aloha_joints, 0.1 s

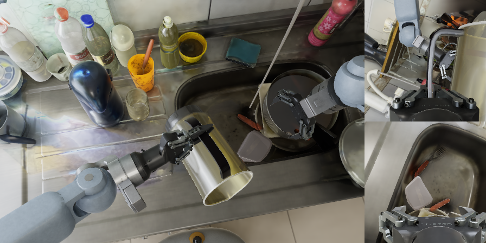R joints -87 -47 40 102 50 9 -51, 442 -274 256, 8 26 -96, 94 31 16, 103. L joints 133 23 -89 -128 -16 -15 -12, 406 -45 416, 35 -94 0, -37 -13 -92, 11. Camera 195 53 1112, 32 -5 -95, -16 -99 0
[2.315, 0.407, -1.546, -2.231, -0.274, -0.256, -0.205, 0.11, -1.514, -0.826, 0.696, 1.788, 0.868, 0.161, -0.891, 1.00]

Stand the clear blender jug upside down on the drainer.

[2.312, 0.408, -1.537, -2.232, 0.135, -0.141, -0.299, 0.00, -1.612, -0.886, 0.743, 1.803, 0.759, 0.193, -0.856, 1.00]
